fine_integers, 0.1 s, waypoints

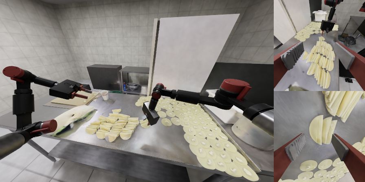R 514 -80 67, 20 9 -98, 89 40 22, 53. L 531 331 308, 11 -89 -43, -99 -13 1, 60. Base. Camera 100 2 583, 87 0 -50, 0 -100 0
51444,-7953,6689,16406,25266,2777,5254,53119,33052,30751,16462,-14432,10255,6032,0,0,0

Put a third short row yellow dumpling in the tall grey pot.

51522,-7877,5796,16363,25275,2744,5288,53195,33081,30822,16498,-14379,10267,6008,0,0,0
